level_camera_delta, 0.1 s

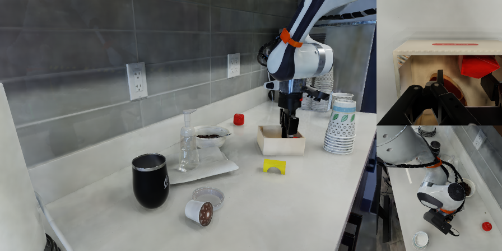R 335 327 816, 1 100 0, -11 0 -99, 54. Camera 368, -1 31 95, 100 4 0

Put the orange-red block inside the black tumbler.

R517498492500500501499
